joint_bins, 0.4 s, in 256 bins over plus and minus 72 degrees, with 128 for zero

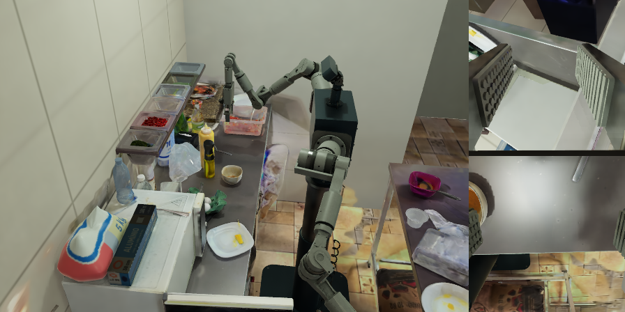R joints -54 75 121 -106 19 148 -1, 456 -425 293, 0 -2 -100, -3 -100 2, 81. L joints 85 37 75 -59 79 122 -37, 24 703 148, 63 -51 -58, 26 85 -46, 43. Camera 146 1552 1404, 12 -82 -56, -99 -14 0

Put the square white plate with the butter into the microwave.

128 128 128 128 128 128 128 255 106 130 127 91 143 116 128 140
